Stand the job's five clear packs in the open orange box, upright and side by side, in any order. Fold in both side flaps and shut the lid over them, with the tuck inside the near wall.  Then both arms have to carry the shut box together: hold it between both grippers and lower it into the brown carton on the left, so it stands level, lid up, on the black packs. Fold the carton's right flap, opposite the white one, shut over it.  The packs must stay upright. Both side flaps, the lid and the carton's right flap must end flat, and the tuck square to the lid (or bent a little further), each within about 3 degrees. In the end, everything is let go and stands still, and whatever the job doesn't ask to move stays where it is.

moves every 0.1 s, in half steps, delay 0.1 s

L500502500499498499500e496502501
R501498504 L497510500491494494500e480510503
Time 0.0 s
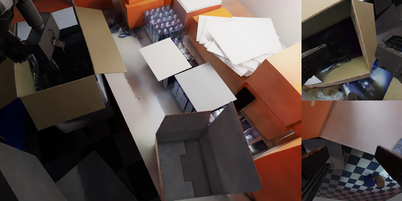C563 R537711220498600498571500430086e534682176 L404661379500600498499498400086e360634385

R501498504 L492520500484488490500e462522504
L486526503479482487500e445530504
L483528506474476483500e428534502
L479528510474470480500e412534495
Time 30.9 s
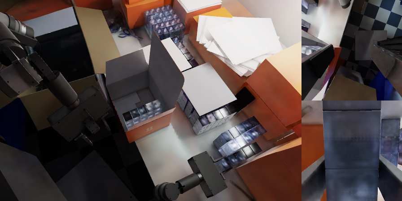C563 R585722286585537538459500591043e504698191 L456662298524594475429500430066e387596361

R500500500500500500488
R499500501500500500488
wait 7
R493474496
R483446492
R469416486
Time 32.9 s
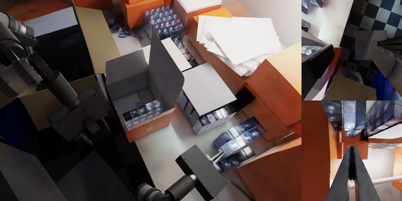C563 R568683286577537552444500583000e505697194 L456662298524594475429500430066e387596361

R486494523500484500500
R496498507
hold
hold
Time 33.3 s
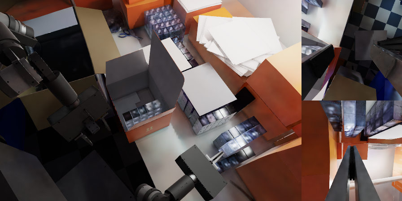C563 R566683288575538554441501581000e504698193 L456662298524594475429500430066e387596361

R484530479500510500526
R470558459500520500526
R466570455497518500531
R470568456497518500522
R480570466499514499517
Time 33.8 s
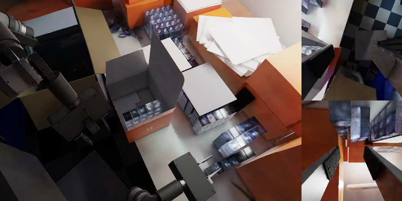C563 R561695279582537544452500588045e497701188 L456662298524594475429500430066e387596361

R486572475499510499512
R497572483499506501505
R506572491
R508574494
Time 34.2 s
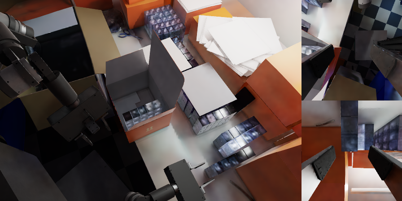C563 R559710275584538538459500591061e492703182 L456662298524594475429500430066e387596361

R510574496
R507540499
R501508501
hold
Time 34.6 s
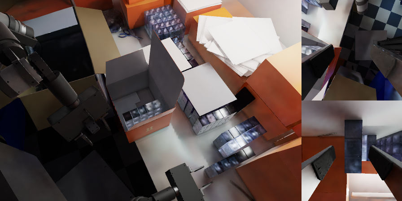C563 R561722273584538538459501591062e492703178 L456662298524594475429500430066e387596361

hold
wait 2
R521500510
R541500521501500499500
R550498524
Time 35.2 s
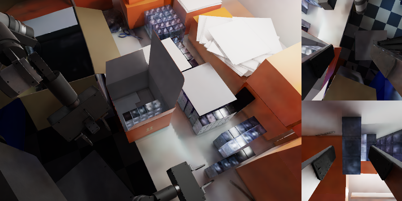C563 R563722276584538538458501591062e494703180 L456662298524594475429500430066e387596361

R551498525
R554498525
R555498524
R531498514500500500468
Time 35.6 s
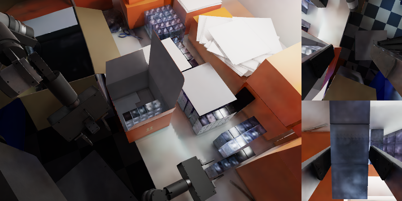C563 R575722281584537538458501591062e500701185 L456662298524594475429500430066e387596361

R507498504500498500468
R500500500500498500488
R500502500500500500487
R500502500500500500487
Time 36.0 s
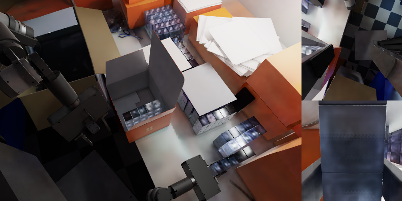C563 R578722282584537539458501591043e502700186 L456662298524594475429500430066e387596361

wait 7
R497490500
R497478500
R499476499
R499478499
R500488500
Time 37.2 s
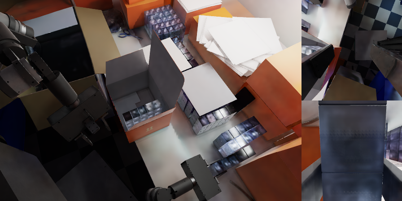C563 R577718282584537539458501591043e502700186 L456662298524594475429500430066e387596361

hold
hold
hold
R497452497
R494406497
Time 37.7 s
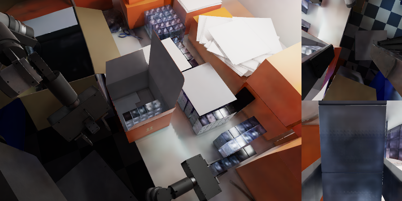C563 R577715282584538539458501591043e503700187 L456662298524594475429500430066e387596361

R496392499
R497392497
R490406510503494500490
R483420520503486500490
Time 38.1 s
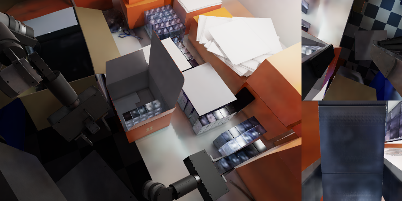C563 R576693282584537540457502590043e505698192 L456662298524594475429500430066e387596361

R470452541500468500490
R459480564500454500490
R452496568501446501490
R448502569501440501490
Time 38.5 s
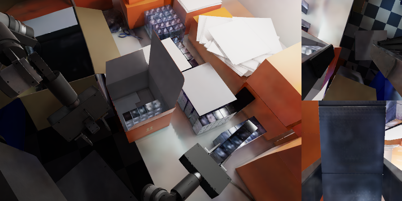C563 R568684293569538561433501575043e510696191 L456662298524594475429500430066e387596361

R442504533500440500490
R436500499500442500490
R431502454500442500490
R423500421500440500490e542460353
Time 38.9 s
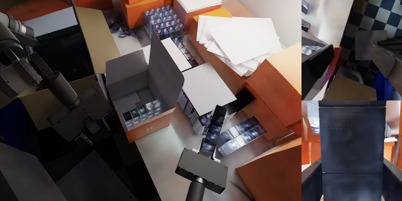C563 R554685297534537586407501537043e520692174 L456662298524594475429500430066e387596361

R411504411499442501490e533442356
R398502413500442503490
R391502414499442501490
R384502418499442504490
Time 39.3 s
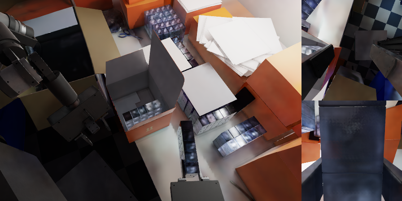C563 R533685279492538592400502490043e528679146 L456662298524594475429500430066e387596361

R371502437497442503490e499486479
R358500455497442503490e494524520
R360500491500450503490
R367498523500462503490
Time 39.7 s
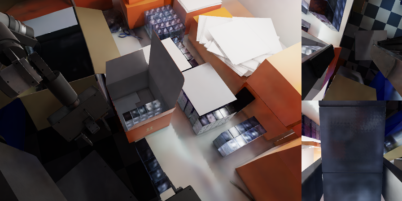C563 R504685267453538579414501449043e530675143 L456662298524594475429500430066e387596361

R379496554500474500490
R391498575501482499490
R393496582503484500490e488540626
R390496582501484501490e474538632
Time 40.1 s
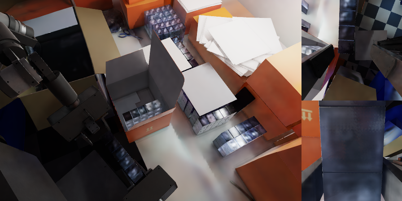C563 R478685279438538569425500433043e533681163 L456662298524594475429500430067e387596361

R438496545501492499490
R484496510
hold
hold
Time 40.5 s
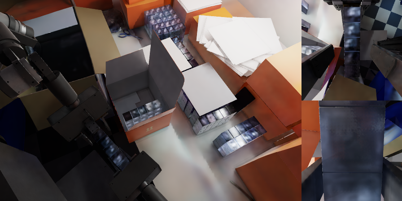C563 R467685288435538566429501430043e530685177 L456662298524594475429500430067e387596361

hold
L499528501501500499494
L499558501500500497494
L500562503500500497491
L501558501501500499492
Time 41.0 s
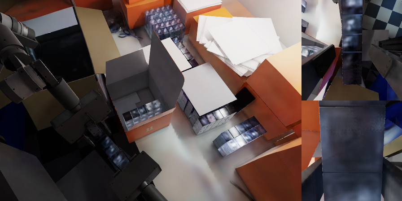C563 R467685288435538566429501430043e530685177 L456670298526593475428501430059e387599362

L500532500500500500473
L500508500500500500475
L500500500500500500488
L500500500500500500488
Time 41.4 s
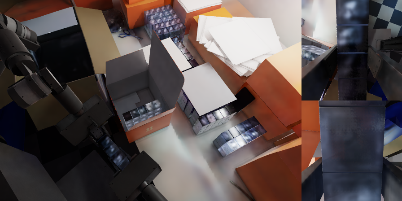C563 R468685288435538566429501430043e530685177 L456677299525594476429501430043e387601363

L500500500500500500488
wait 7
R500500500500500500521
R500500500500500500521
R500500500500500500507
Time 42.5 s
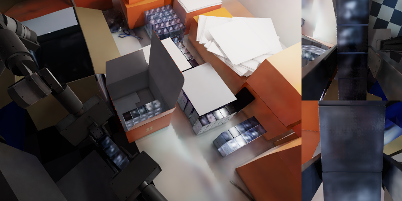C563 R468685288435538566429501430060e530685177 L456677299526594476429501430043e387601363

hold
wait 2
R535502467
R569502436
R600516453499518501500e488502412 L475476543500478503490
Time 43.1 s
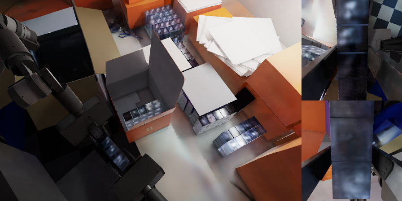C563 R472684283435537566429501430063e530684172 L456677299526594476429501430043e386601364

R622528477499532501500e473510417 L449454585500456503490
R639540494499542501500 L455450596500452500490
R651546509499552501500 L465456592500450500490
R646546518500554500500 L489470588501448501490
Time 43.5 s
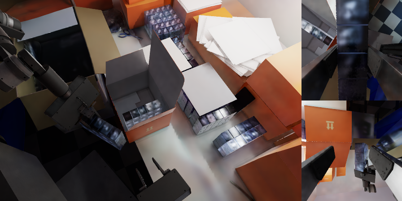C563 R500691279454537581413501450063e526685155 L447668315530594484454500411043e373596369

R637542524500554500500 L512480585500448500490
R625540534500554500500e448544513 L533490581500448500490
R613538542500556500500e427564543 L547498578500446500490
R599538548500558500500 L555502572500450500490
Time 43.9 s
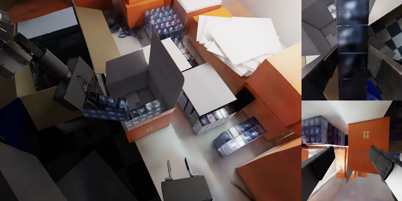C563 R530700285492538592400500491064e516691153 L451664333534594497493500400043e368593369

R591536553501558499500 L562504568501454499490
R558542561501558499500 L574506559500460500490
R531546565500558500500 L582506553500466500490
R496554569499558501500 L589508546501470501490
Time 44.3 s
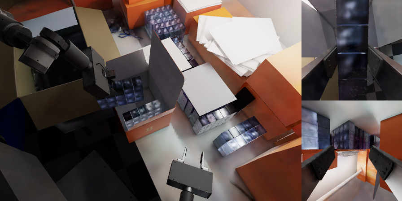C563 R547709297534537586407500537064e492703174 L466665348534594509527500404043e377591364

R465558575500558500500 L593508542501474501490
R466558579500554500500e472474591 L552506521500486500490
R475554591500552494500e555468600 L510504501
R516542592500548492500e597454621
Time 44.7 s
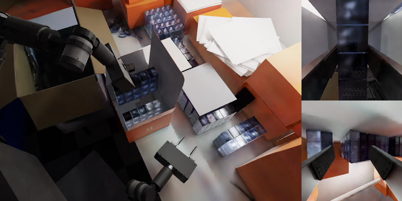C563 R544722310561541568426498568064e472700196 L480667355531594515542501409043e391594356

R557530588503546489500e616424644
R555510549501528490500e578440597
R537490511499512490500e527474535
R506494503
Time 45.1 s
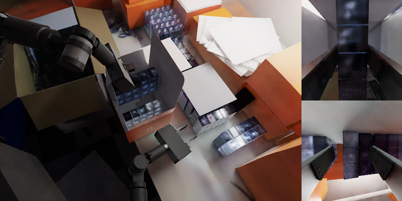C563 R550728323576538552444500583064e487691215 L480667355531594515542500409043e391594356

hold
hold
hold
R510500510 L501522499
R521498518 L501544499499500501490
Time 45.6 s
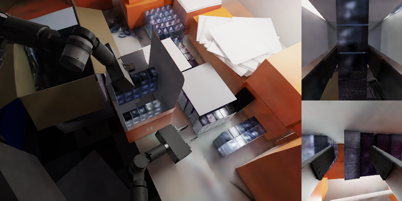C563 R551728323577538551444501583064e488690217 L480667355531594514542500409043e391595356

R528496520 L501570499
R531498517 L500592500
R528498514 L497600500
R524498513 L499602501
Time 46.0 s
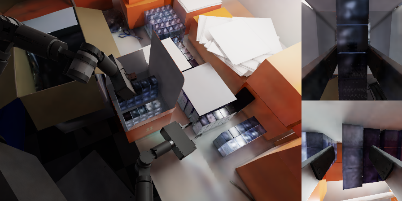C563 R557728327577538551444501583064e492687221 L481683355531594514541500409043e392601359

R516498507e523488506 L500598500
R508498500e521494499 L499596499
R507500493 L499578499
R506500491 L500562500
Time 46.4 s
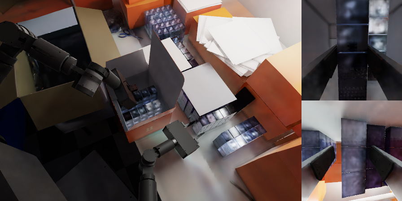C563 R560728328577538552444501583064e495684222 L480704355530594514542500409043e395609361

R506502489 L500538500
R510502484 L499520499
R510500482 L500508500499500501514
R511500480e527508476 L500502500499500501510
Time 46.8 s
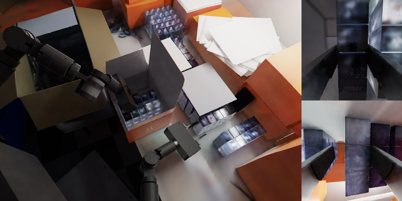C563 R561727326577537552444500583064e497686219 L480712355530594514542500409047e397613361

R511502480e530506479
R511502480
R506502489
R500502497
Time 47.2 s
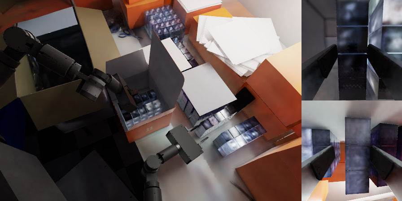C563 R563727322577537552444500583064e501688215 L480712355530594514542500409053e397614361

hold
hold
R500498506501502501500 L500474503
R501494513 L497448506
R513486518500504500500 L485458533
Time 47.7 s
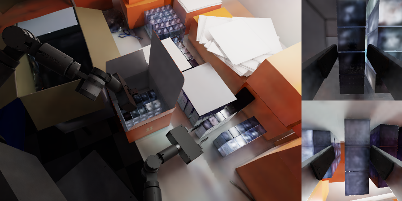C563 R563727322577538551445500583064e501687216 L480708355530595513541500409053e396612361

R524480518500506500500 L475478559
R528476520501506499500 L466492576
R528478520e511464531 L461500585
R513486516500502500466e511474520 L470454518
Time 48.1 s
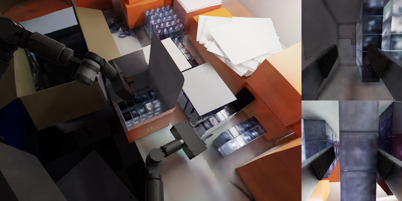C563 R568724326579537548448500586064e501682222 L475703368530594513541499409053e388609366

R501494507500502500466 L480408446
R497498503500500500460 L487400422501514499500
R499500501500500500460 L483410421501526499500
R500500500500500500460 L483420415500540497500
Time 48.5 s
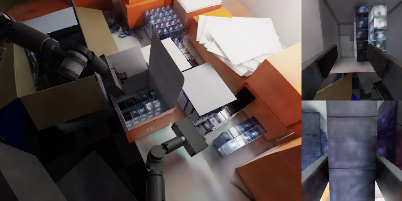C563 R569722327580537547449500586043e502679225 L469687359531594511535500406053e382601367

L481426411500552497500
R499474493 L480436407500556500506e484472493
R497444486e545504474 L481442405500556500506e494476489
R503408486e555492479 L478452400500556500505
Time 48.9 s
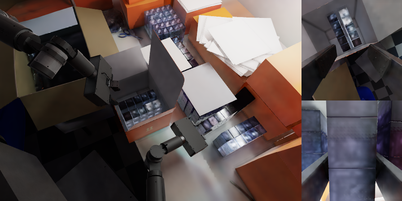C563 R568718327579538548449500586043e504679224 L465672339534594498496500400058e378595366

R506384489 L477464395500556500500
R506372491 L477476393499556499505
R503372492501498501490 L477486390499556499505
R494402472501484501490 L474490387500556500505
